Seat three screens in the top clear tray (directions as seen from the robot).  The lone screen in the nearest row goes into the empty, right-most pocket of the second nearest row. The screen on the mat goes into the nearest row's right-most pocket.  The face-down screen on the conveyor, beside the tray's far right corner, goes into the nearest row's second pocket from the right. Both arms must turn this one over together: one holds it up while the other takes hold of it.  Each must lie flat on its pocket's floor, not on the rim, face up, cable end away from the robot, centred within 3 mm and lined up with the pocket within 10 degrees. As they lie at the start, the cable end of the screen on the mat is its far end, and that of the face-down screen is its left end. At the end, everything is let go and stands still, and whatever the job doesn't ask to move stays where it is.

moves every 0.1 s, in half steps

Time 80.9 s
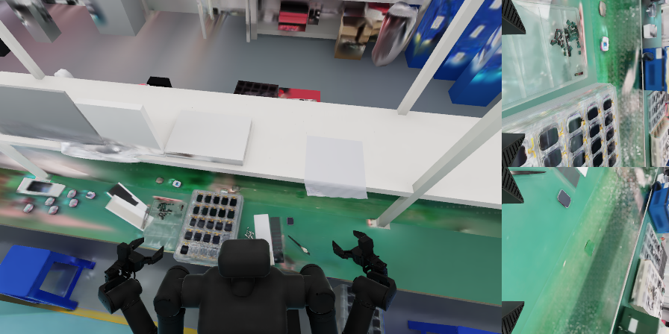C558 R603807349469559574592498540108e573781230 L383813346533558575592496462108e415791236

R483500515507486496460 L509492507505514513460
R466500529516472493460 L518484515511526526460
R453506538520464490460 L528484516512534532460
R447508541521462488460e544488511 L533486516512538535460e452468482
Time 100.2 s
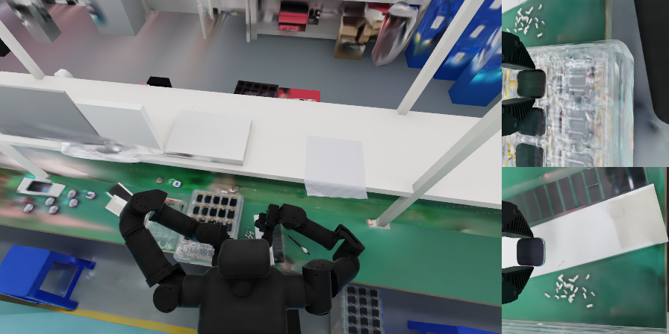C558 R513827367492598518403488519036e595775317 L464827350505595530401500515036e397713341

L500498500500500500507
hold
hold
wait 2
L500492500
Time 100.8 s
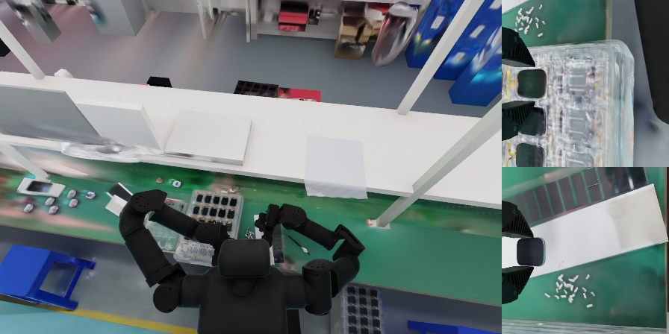C558 R513827367492598518403488519036e594775318 L464827350505595530401500515042e396712341

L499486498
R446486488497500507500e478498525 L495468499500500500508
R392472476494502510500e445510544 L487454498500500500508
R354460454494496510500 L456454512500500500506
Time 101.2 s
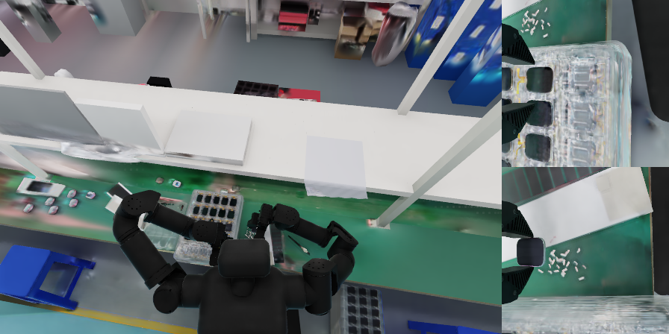C558 R500824364488598515404485521036e587776323 L461820350505596529401500515048e391709335

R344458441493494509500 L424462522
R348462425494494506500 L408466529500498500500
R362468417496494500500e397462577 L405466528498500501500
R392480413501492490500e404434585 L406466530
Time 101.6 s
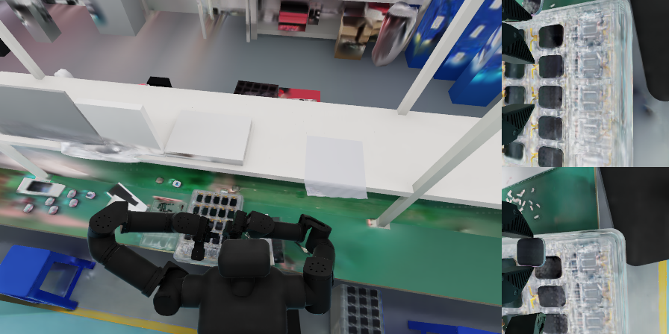C558 R471817349486598510404484521035e565775335 L443813353505596527401500517050e375706318

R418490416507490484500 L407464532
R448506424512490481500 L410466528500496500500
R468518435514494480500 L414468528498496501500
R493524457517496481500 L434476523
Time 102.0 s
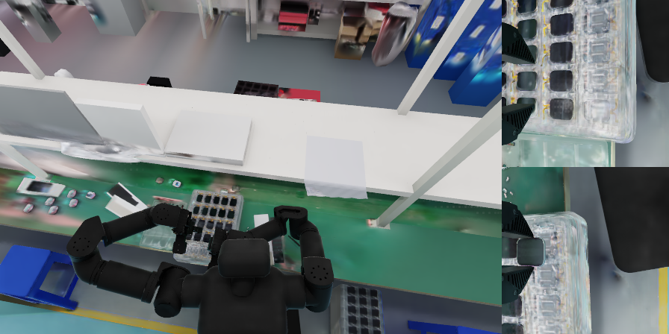C558 R461818335497599517402494517035e547763345 L426807358504597525401500516050e366710304

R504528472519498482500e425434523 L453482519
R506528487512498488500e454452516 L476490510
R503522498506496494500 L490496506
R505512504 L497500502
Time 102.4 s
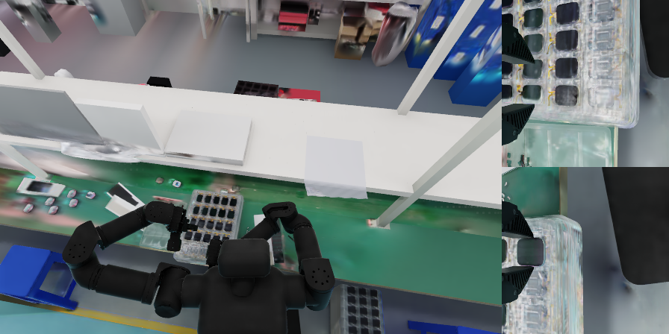C558 R461822333503597524401499516035e539755348 L422805359504596526401500515050e364712300

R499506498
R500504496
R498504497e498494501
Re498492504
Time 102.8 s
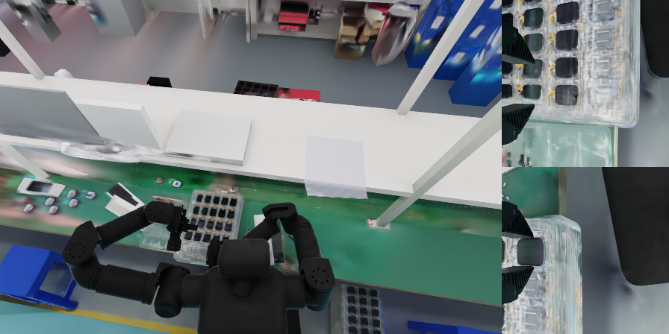C558 R461823333504597523401500516035e539756348 L421805359504596526401500515050e364712300

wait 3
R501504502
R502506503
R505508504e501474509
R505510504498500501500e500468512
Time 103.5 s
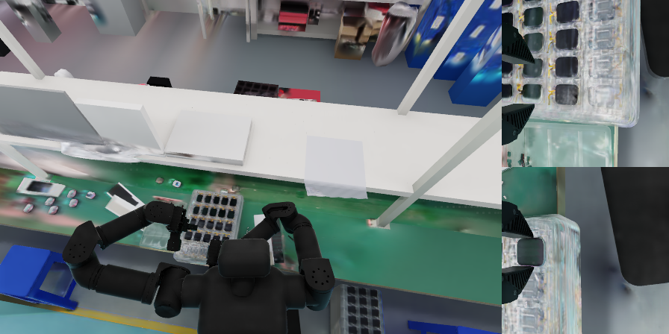C558 R462825333503597523401500516036e539755348 L421805359504596526401500515050e364712300

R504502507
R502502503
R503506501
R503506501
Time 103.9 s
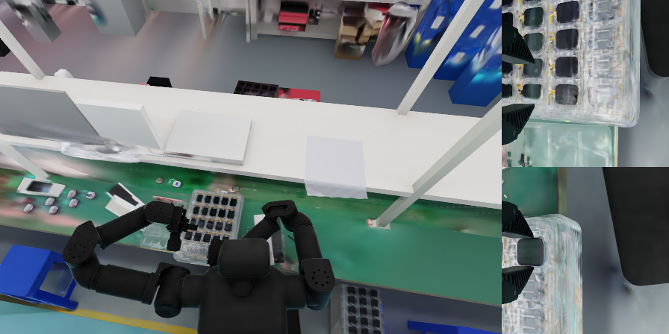C558 R462825333503597523401499516036e539752349 L421805359504596526401500515050e364712300

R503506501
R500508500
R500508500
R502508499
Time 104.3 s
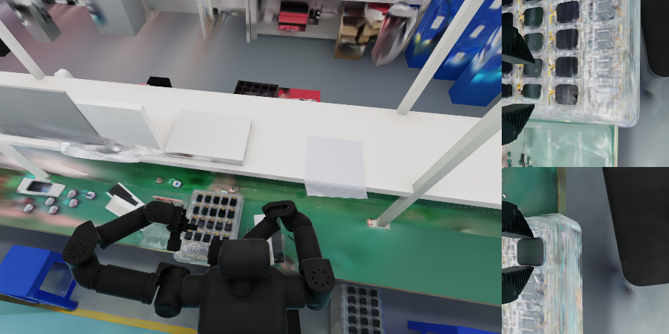C558 R462826334503597523401499516036e539753349 L421805359504596526401500515050e364712300

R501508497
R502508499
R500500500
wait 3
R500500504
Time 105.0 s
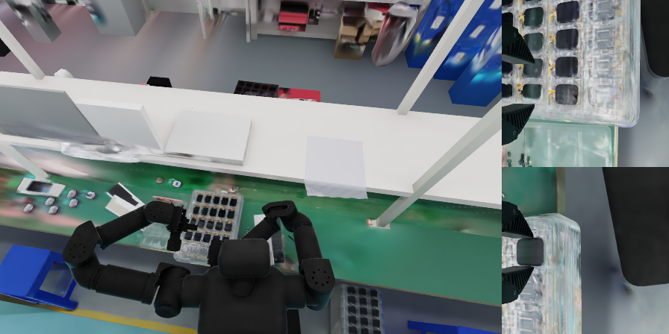C558 R462827334503597523401499516035e539753349 L421805359504596526401500515050e364712300

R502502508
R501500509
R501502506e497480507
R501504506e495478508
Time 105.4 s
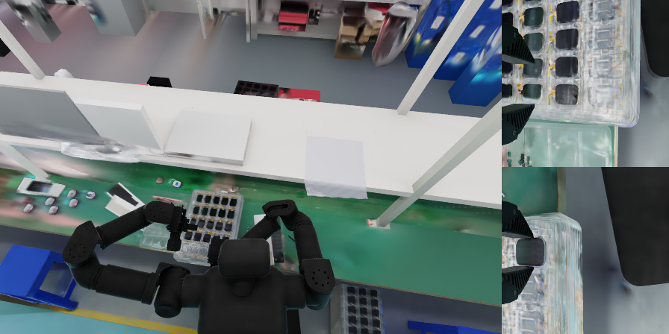C558 R462827334503597522401499516036e539751349 L421805359504596526401500515050e364712300

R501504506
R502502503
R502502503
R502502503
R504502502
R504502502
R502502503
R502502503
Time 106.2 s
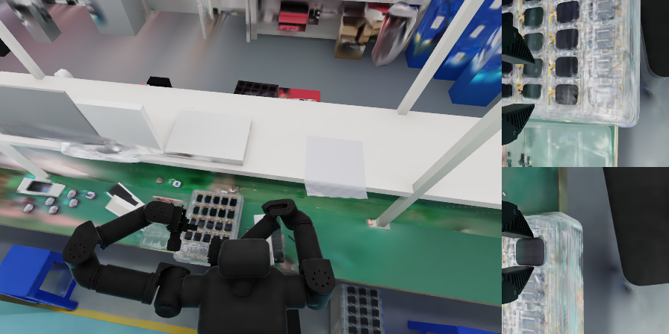C558 R462827335503597523401499516036e539750350 L421805359504596526401500515050e364712300

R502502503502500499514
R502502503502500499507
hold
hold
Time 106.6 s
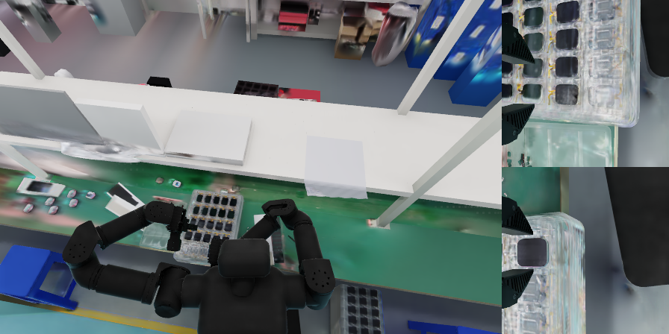C558 R462827335503597524401500516043e539750350 L421805359504596526401500515050e364712300

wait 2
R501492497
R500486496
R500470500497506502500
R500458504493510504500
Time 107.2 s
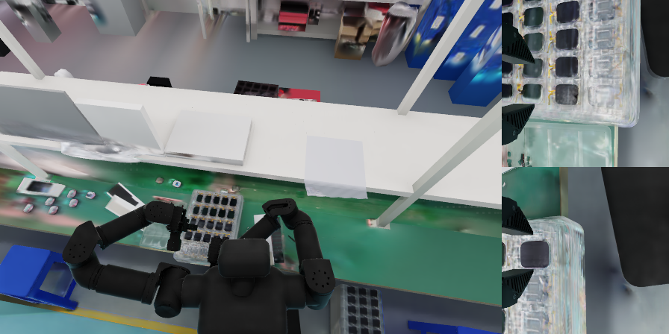C558 R463824335504598521402500518043e540750350 L421805359504596526401500515050e364712300

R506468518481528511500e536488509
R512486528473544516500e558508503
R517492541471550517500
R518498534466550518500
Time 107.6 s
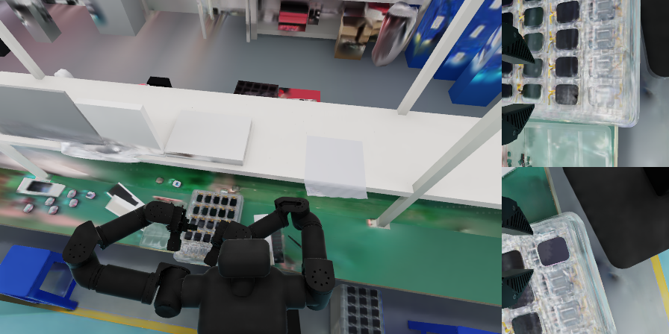C558 R466821340497600502412496547043e551753350 L421805359504596526401500515050e364712300

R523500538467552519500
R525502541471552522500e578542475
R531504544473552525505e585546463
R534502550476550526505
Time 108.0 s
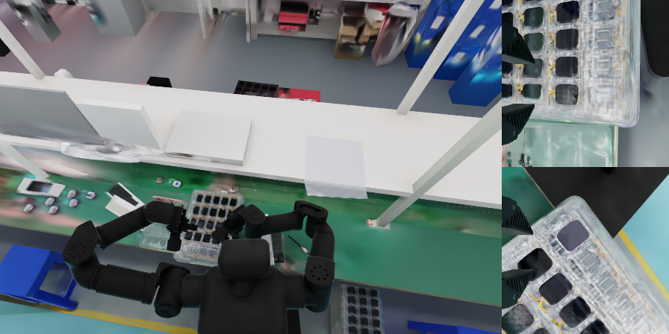C558 R470821348480597487432496573043e565761345 L421805359504596526401500515050e364712300

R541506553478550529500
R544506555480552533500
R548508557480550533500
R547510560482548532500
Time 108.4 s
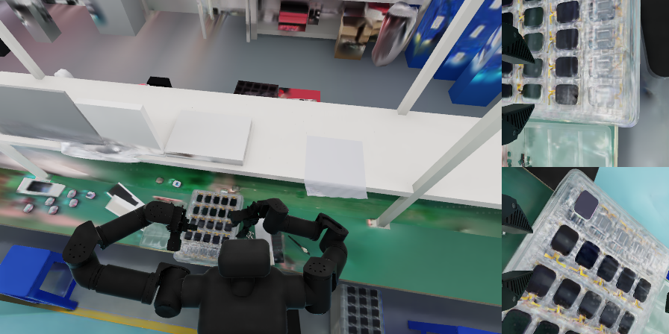C558 R479822361451586486467496594047e583774329 L421805359504596526401500515050e364712300

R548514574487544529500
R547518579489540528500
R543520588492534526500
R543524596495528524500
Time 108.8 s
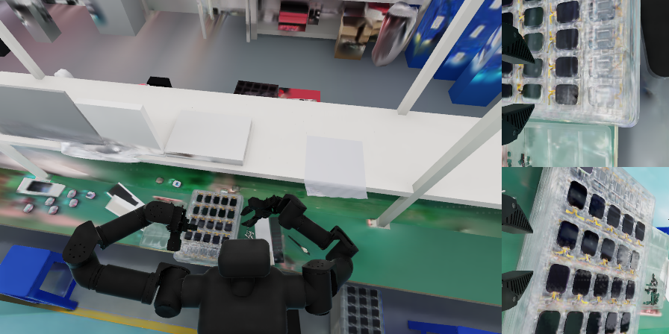C558 R487824378432573496493499600047e589780317 L421805359504596526401500515050e364712300

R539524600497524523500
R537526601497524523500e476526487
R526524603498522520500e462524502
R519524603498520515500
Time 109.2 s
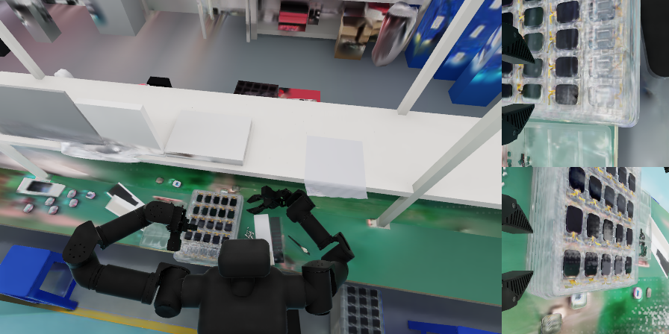C558 R494829399422562507509500600047e584783317 L421805359504596526401500515050e364712300

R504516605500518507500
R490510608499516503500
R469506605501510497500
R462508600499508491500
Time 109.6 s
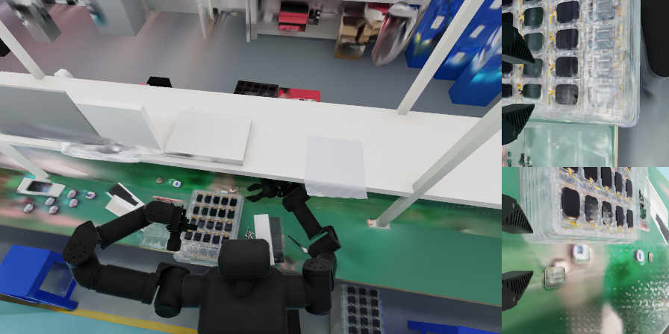C558 R491833420423563514519501598047e572781327 L421805359504596526401500515050e364712300

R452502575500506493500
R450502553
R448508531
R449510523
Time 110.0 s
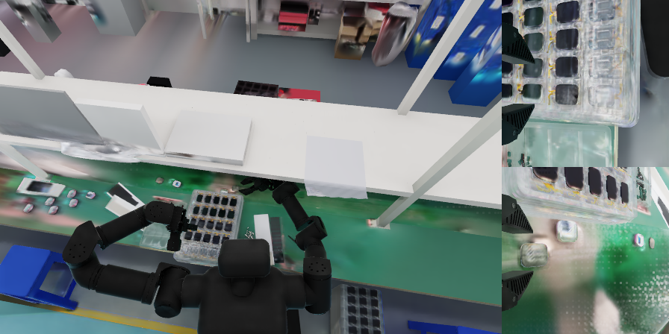C558 R482835429425564516521500598047e559775336 L421805359504596526401500515050e364712300

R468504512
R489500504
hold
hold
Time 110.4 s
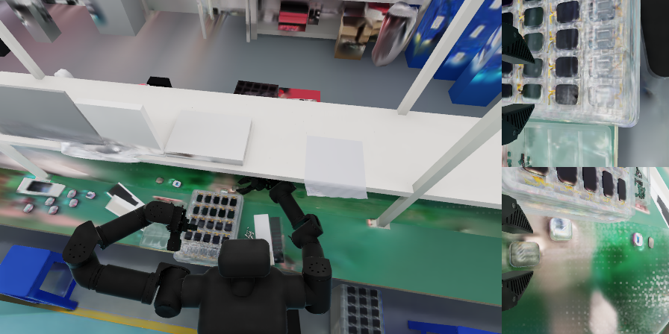C558 R479836430425564515521500598047e555774338 L421805359504596526401500515050e364712300

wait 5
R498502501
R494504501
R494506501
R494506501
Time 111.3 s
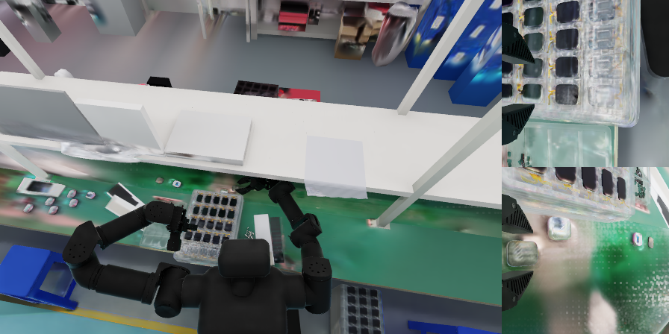C558 R478836431425564516520500598047e554773339 L421805359504596526401500515050e364712300

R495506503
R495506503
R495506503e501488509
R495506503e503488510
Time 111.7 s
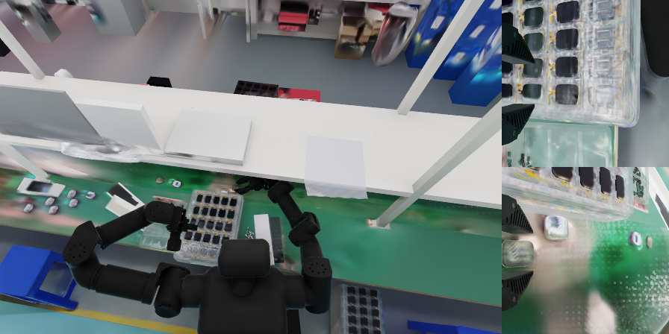C558 R476837431424564516521501598047e552772340 L421805359504596526401500515050e364712300

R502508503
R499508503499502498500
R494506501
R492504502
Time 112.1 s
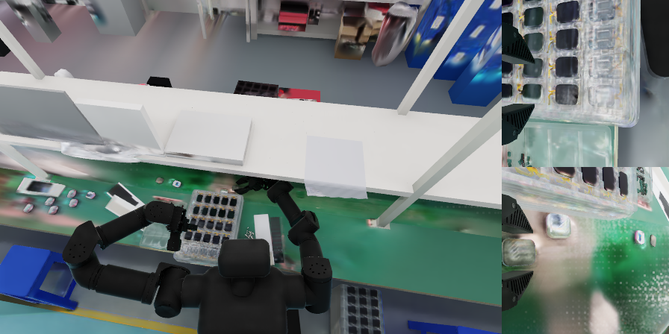C558 R476839432425564516521501598047e551771341 L421805359504596526401500515050e364712300

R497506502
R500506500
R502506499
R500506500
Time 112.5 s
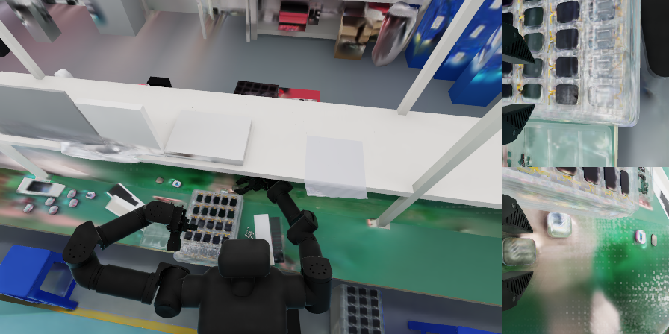C558 R475840432425564516521501598047e550770341 L421805359504596526401500515050e364712300

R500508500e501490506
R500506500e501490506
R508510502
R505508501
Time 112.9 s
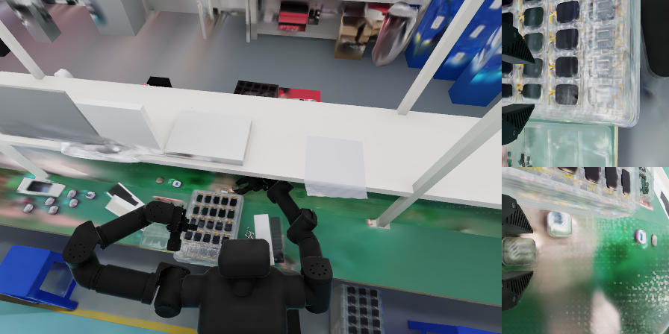C558 R475840432425564516521500598047e549769342 L421805359504596526401500515050e364712300

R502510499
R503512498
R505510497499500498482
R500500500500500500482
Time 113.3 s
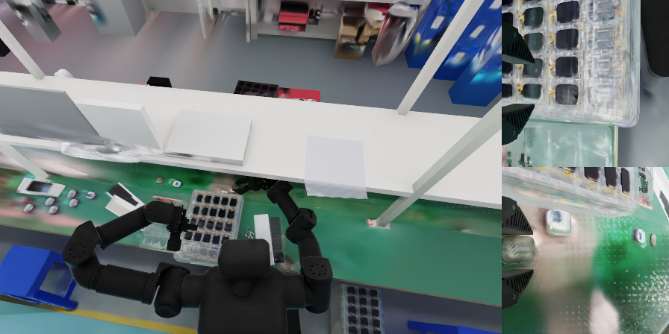C558 R475840433425564517521500598039e548768342 L421805359504596526401500515050e364712300

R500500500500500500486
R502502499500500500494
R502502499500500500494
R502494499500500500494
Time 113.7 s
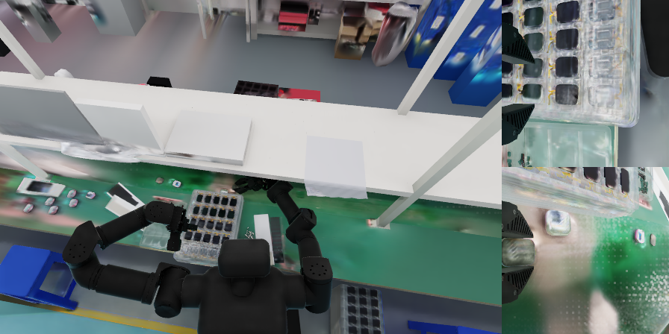C558 R475840433425564516521499598035e549768342 L421805359504596526401500515050e364712300

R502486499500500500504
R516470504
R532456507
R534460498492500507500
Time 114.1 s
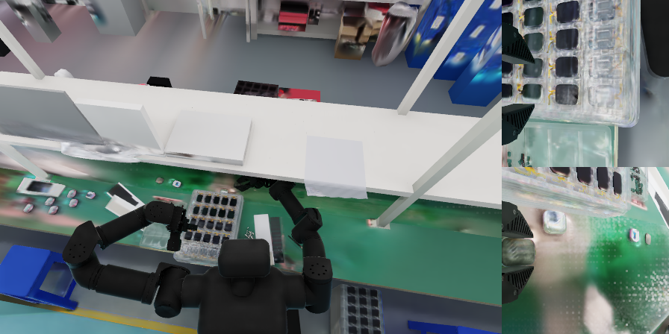C558 R478833433424563516521501598035e555769342 L421805359504596526401500515050e364713300

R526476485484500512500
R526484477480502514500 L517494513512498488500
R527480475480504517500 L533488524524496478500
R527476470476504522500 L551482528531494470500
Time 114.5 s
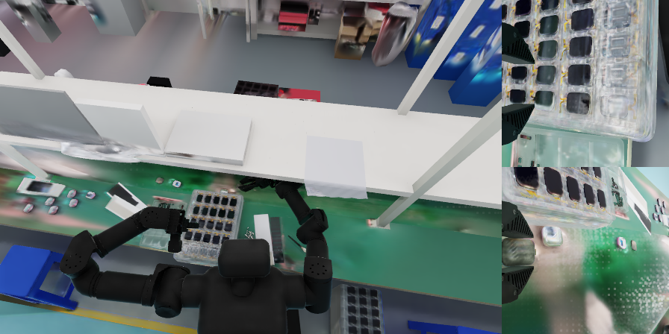C558 R483828428417556508520517596035e561769341 L425804363512592538401508513050e361725293

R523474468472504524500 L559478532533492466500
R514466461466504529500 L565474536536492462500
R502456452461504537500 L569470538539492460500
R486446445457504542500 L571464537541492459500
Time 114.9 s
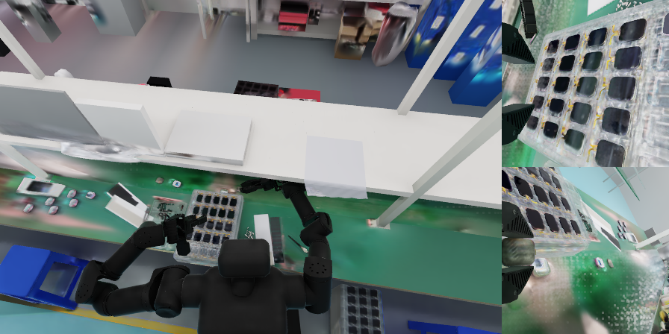C558 R483819419406535497515546588035e564771339 L438799372531572563405530513050e365759279

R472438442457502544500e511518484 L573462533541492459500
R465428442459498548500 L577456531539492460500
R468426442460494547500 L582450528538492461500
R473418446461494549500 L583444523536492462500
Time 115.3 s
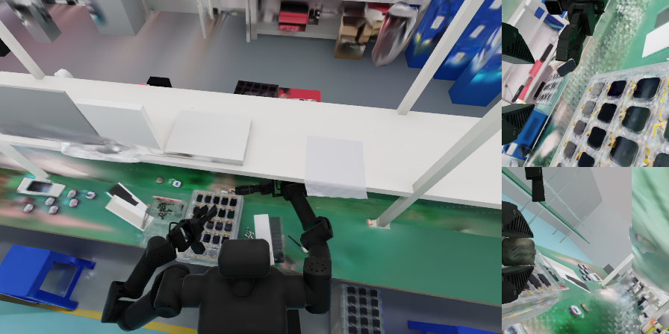C558 R476803407401499490492572569035e565775335 L452789380541539582415550519050e380782267

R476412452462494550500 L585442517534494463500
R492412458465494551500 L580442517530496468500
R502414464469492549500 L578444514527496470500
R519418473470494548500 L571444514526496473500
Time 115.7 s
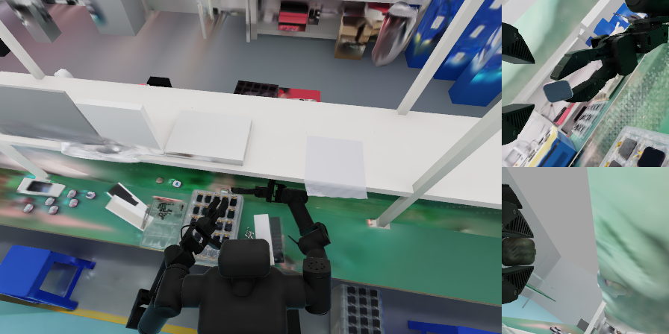C558 R475784399408461489461578549035e563780331 L467777385542510590426561527050e398795261

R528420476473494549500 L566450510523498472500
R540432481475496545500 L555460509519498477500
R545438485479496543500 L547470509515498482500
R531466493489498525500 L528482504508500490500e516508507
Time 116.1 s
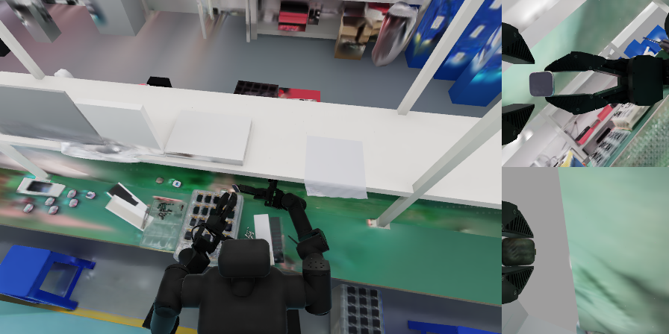C558 R482770395425434495437569535035e561784327 L476769387540492591434567535050e410800259

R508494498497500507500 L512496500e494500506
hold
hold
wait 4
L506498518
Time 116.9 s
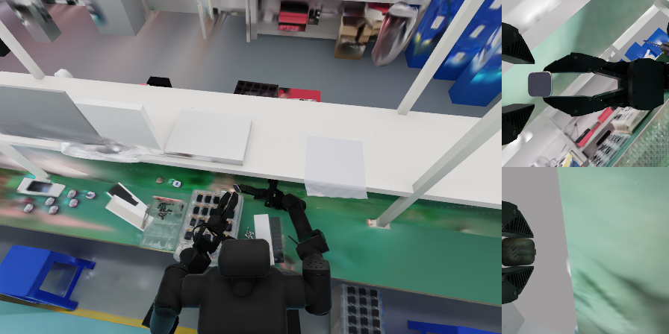C558 R483770395426433495436568535035e561785327 L477769387540491591435567535050e410800260

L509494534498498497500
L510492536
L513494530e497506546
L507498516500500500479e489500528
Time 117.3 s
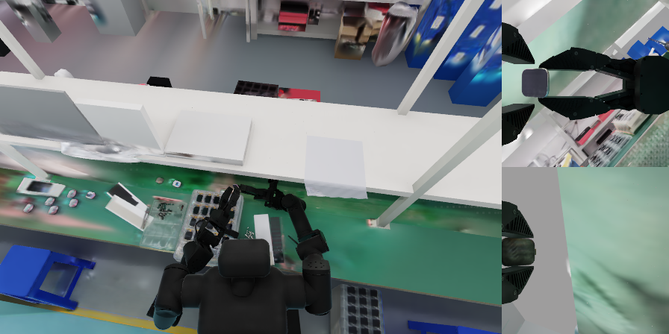C558 R483770395426433495436568535035e561785327 L479768394539492592436569534047e412803268

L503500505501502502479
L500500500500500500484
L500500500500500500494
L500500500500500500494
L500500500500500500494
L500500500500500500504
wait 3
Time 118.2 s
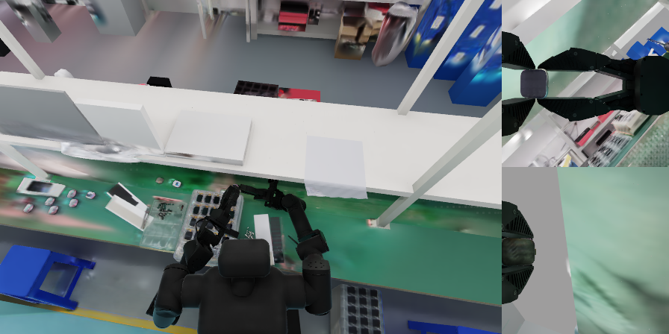C558 R483770395426433495436568535035e561785327 L479768394540491591436569534035e411802270

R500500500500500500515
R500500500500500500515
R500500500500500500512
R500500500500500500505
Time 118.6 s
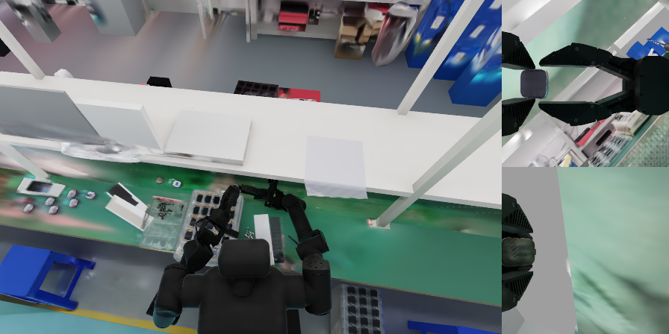C558 R483770395426433495436568535048e561785327 L479768394540491591436569534035e411802270

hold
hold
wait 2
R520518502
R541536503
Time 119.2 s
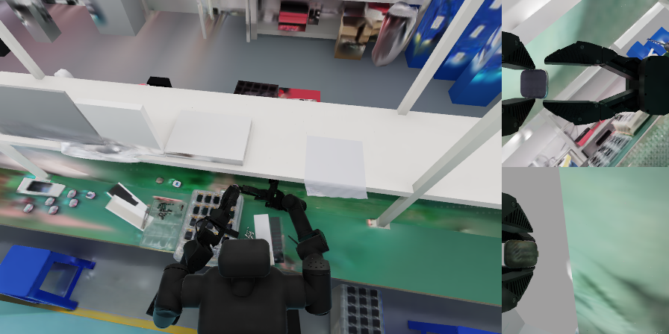C558 R486772394427432495435567534049e562784327 L479768394540491591436569534035e410802270

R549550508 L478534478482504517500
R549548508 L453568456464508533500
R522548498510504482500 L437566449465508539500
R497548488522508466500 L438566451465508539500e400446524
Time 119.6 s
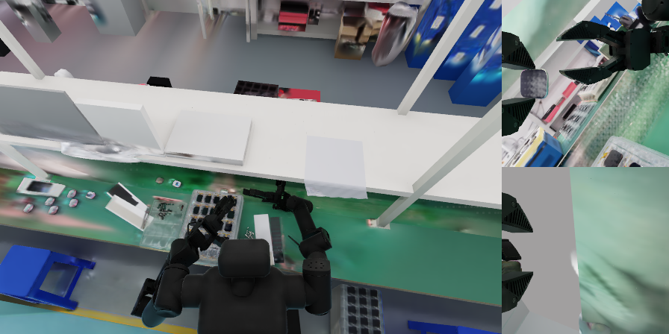C558 R492782395421439493442571539049e566783328 L471782385544524587424561522035e396795272

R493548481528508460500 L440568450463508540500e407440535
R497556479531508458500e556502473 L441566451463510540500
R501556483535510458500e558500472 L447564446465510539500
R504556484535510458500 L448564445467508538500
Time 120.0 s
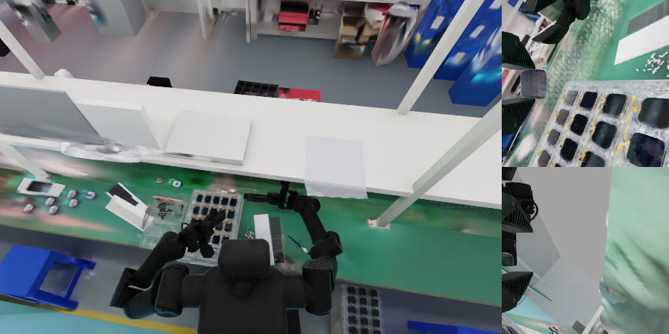C558 R491793392406468488468573560049e576784322 L460797373537559572410541513035e380783280

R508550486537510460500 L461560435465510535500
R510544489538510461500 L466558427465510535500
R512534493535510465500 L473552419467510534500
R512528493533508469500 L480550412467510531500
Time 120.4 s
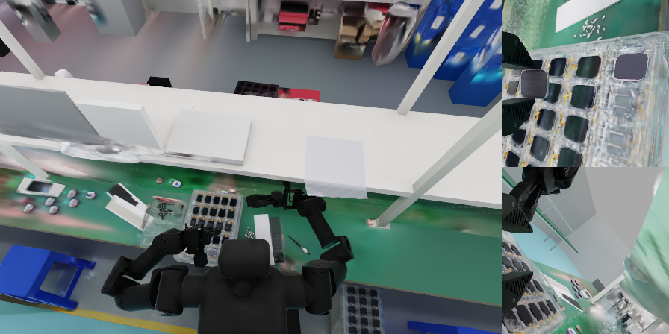C558 R492801390400497491491560580049e585783316 L452809356523583551403521511035e374776288

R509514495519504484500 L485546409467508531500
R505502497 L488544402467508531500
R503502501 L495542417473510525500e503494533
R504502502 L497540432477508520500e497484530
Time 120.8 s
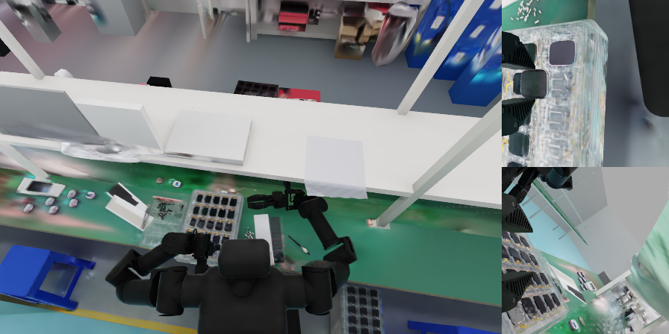C558 R493802389400502492494556583049e588783314 L450818338507595531401503513035e375775294

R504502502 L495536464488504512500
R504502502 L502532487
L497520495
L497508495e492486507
